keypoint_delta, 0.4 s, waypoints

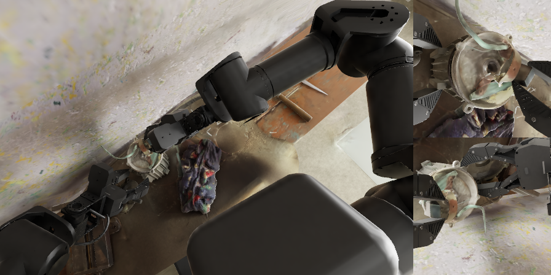R -166 654 189, -66 75 -8, -45 -31 83, 28. L -227 740 95, 23 84 49, 91 0 -42, 62. Camera 839, 0 95 30, 100 0 0

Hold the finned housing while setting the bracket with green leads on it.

R500502500509505486495496512 L500500500488500506512500495
